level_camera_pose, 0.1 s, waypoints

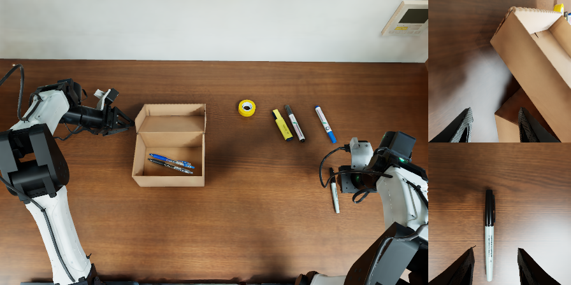R 368 757 243, 4 96 27, 100 -4 -2, 38. L -257 787 426, 79 61 10, 62 -78 -9, 40. Camera 835, 1 90 43, 100 -1 0
R592689311504596527600496498038 L436697357579561510562422491040

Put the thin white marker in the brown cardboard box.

R590700308501598520600500498039 L436697356578561510562422491040
